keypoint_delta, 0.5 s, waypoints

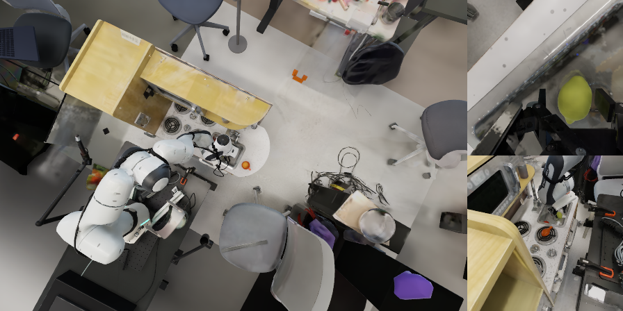R -61 1315 102, -3 98 -18, -38 16 91, 62. Camera 1275, 0 100 8, 100 0 0

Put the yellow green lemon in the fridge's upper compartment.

R503509502498505514506498508
